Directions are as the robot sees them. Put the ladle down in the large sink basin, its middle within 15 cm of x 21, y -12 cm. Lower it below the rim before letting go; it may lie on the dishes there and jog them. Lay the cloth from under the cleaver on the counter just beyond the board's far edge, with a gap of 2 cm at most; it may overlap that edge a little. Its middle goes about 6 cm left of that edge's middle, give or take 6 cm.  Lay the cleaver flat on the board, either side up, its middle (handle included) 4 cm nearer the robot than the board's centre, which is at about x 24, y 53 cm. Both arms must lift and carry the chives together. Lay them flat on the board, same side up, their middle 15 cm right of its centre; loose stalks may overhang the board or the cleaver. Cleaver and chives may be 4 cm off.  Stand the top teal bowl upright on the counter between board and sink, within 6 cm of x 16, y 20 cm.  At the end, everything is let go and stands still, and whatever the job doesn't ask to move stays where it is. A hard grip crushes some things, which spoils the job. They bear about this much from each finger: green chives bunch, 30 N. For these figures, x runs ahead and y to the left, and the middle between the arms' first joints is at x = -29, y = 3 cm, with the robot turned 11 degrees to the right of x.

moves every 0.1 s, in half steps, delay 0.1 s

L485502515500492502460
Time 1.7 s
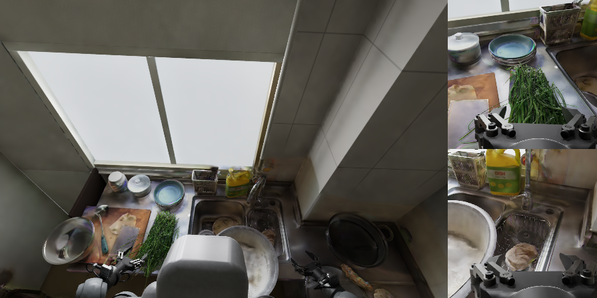C547 R602785338472559576593498536090e565765215 L407787341525560576595499469089e401741197

L472506528498486504460
L451510551498474508460e480540541
L432512570497466512463e407496554
L425514583497460514475
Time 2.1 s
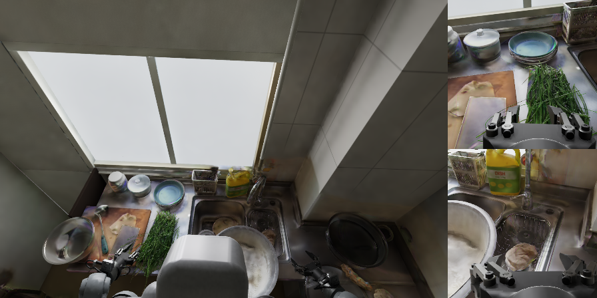C547 R602785338472559576593498536090e565765215 L398789348510562578599503484042e396746204

L415522583493458518487
L409526590493454516500e374492640
L402524596493452518500e409518658
L401524594491452521500e444536664
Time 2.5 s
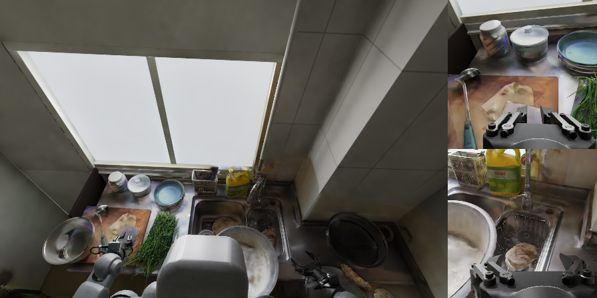C547 R602785338472559576593498536090e565765215 L383791363483564575599512511023e373742221

L407522590491456521500
L414526571487464523500
L417532555481468523500e480500637
L416534539473472526500e476478636
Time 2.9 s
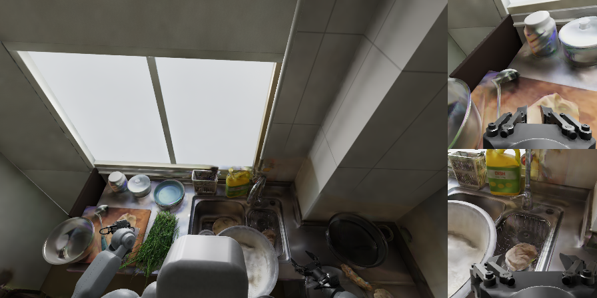C547 R602785338472559576593498536090e565765215 L361797381448564557585531543023e365750256

L414534531470474530500
L415536525468476530500
L421538519466476528500e503464624
L433526514473482524500e500460598
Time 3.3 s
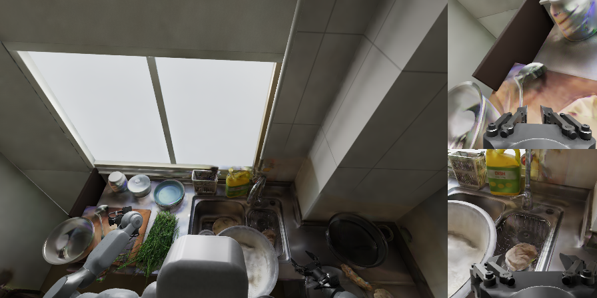C547 R602785338472559576593498536090e565765215 L345805386427561531568557547023e363745282

L445516511481486519500
L468506504489492513500
L478490503495496510500e492460533
L486488503e500502498
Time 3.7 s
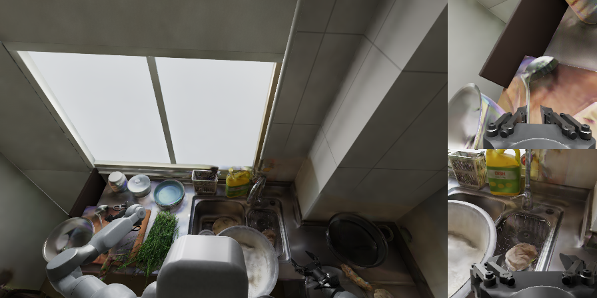C547 R602785338472559576593498536090e565765215 L338809388420557518558568545023e362732300

L494498498e503524482
Le503528478
Le503526480
Le503526480
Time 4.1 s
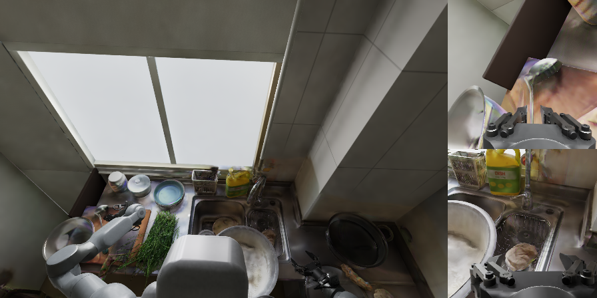C547 R602785338472559576593498536090e565765215 L337808388419556518557569544023e361730301

Le503526480
Le503526480
Le503526480
Le503526480
L486508503
L470518506
L460526504
L458530505e501488512
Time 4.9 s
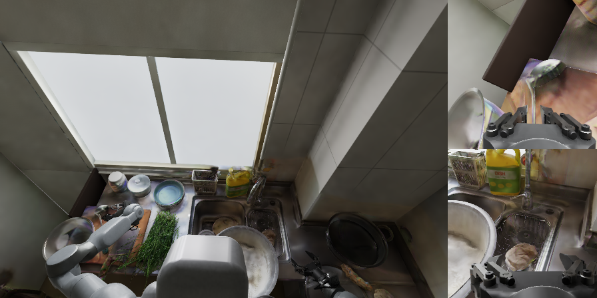C547 R602785338472559576593498536090e565765215 L332810389419555518557569545023e361729302

L466526504e501484514
L470516508
L478516507
L480516505
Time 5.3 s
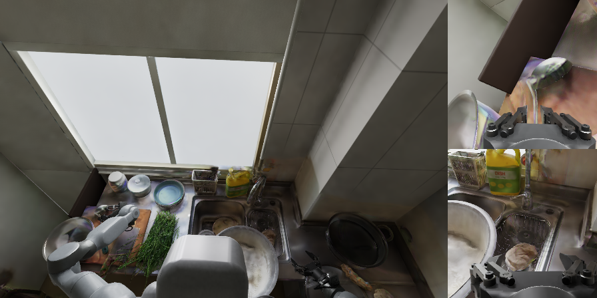C547 R602785338472559576593498536090e565765215 L325815390419555518557569545023e361728303

L488510505500500500478
L498506502500500500478e501486512
L504504502500502498488e499484510
L504500504500502498494
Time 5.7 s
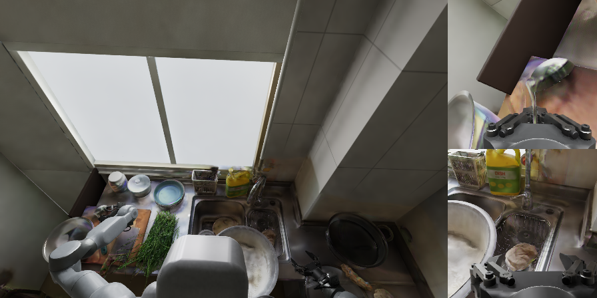C547 R602785338472559576593498536090e565765215 L323816390418555518556569545007e362727305

L502500502500500500494
L504500504500500500494
L504482508
L505460514
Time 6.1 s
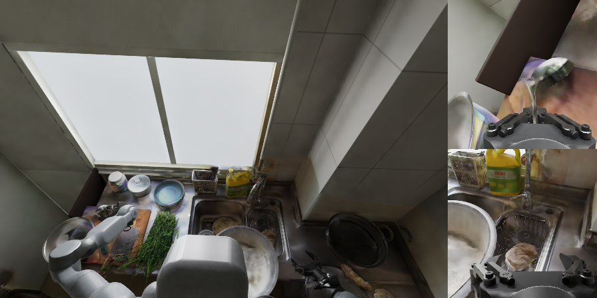C547 R602785338472559576593498536090e565765215 L323816390419555518557569545007e362727305

L524440525
L542432532
L550446531
L546460525e503472524
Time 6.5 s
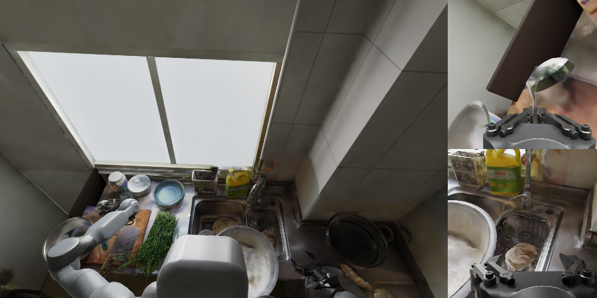C547 R602785338472559576593498536090e565765215 L328805394418555517556570544007e362723307

L525480511e501474518
L506488508
hold
hold
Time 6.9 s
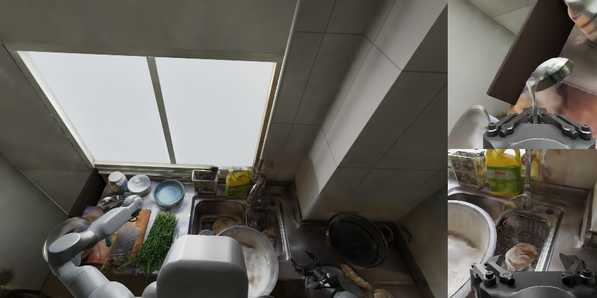C547 R602785338472559576593498536090e565765215 L333802397419556518557569544007e362720309

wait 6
L520494503500510494494
L540490506499518490494
L575482512499532484494
L601480516499542476494e470454464
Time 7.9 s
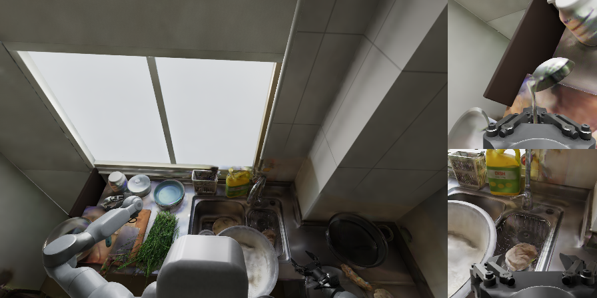C547 R602785338472559576593498536090e565765215 L336801397422558522562567541007e360719307

L615474515498546474494e470452462
L619470513498548474494
L633478512498546472494
L637478510498544474494
